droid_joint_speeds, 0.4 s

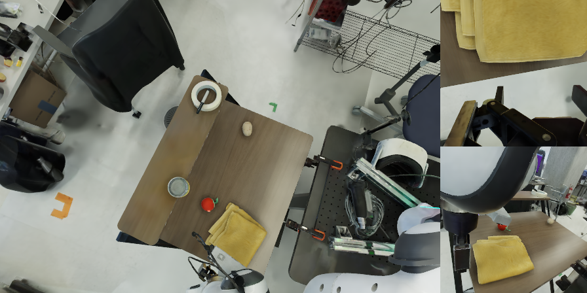R joints 31 57 6 -88 -8 144 -39, 545 410 36, -3 0 -100, -98 19 3, 90. Camera 643 166 949, 9 -21 -97, -92 -38 0

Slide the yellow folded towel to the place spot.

[0.00, 0.08, 0.00, 0.05, 0.00, 0.02, -0.04, 0.00]
